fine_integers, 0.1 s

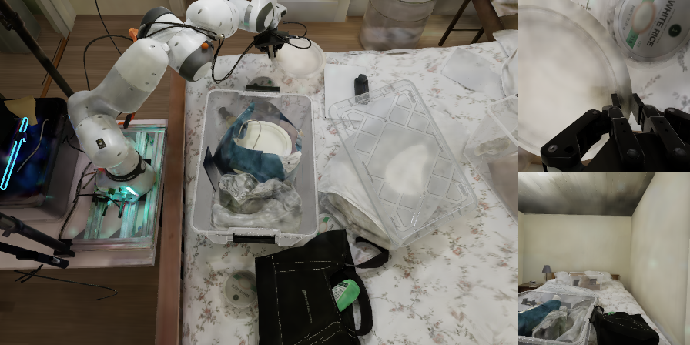R 534 561 132, 12 6 -99, -99 -3 -13, 20. Camera 442 -548 1196, 1 45 -89, 100 -4 0
53422,56096,13236,-21666,20938,-758,2003

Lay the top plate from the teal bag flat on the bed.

53855,57247,8575,-21286,20720,-902,0
